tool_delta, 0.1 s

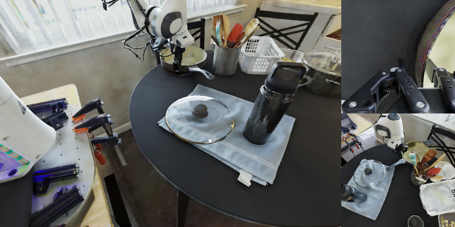R 26 436 794, 3 99 15, 20 -15 97, 38. Camera 481, -3 69 73, 100 4 0

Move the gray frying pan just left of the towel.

R496506507498499500499
